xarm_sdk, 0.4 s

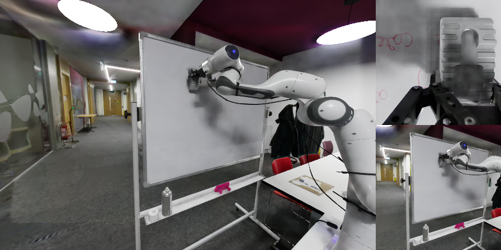R 736 332 822, 99 -3 -15, 3 100 -1, 56. Camera -37 808 639, 86 -50 -14, -50 -87 4
arm.set_servo_cartesian([736.2, 332.0, 821.8, -175.9, 81.1, -177.7])
arm.set_gripper_position(540)

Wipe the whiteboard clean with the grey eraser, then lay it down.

arm.set_servo_cartesian([731.3, 275.0, 819.7, -180.0, 81.0, -180.8])
arm.set_gripper_position(154)
